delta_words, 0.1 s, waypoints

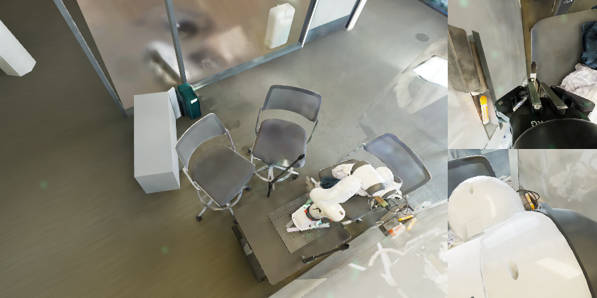R 1221 1874 537, 9 97 -24, -36 26 90, 14. Camera 1980, 0 87 49, 100 0 0

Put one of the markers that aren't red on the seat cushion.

R left 51 down 34 away 19 tipaway 2 tipleft 1 close 14
